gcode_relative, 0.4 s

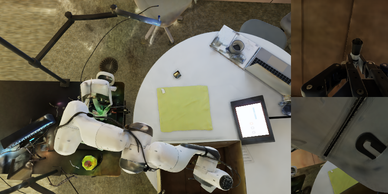R 734 -217 54, -1 -2 -100, 98 20 -1, 16. Camera 353 -4 1370, -1 18 -98, 100 6 0

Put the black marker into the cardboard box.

G91 G1 X-0.6 Y-0.7 Z-0.1 A0.0 B0.0 C-0.3 S57.5
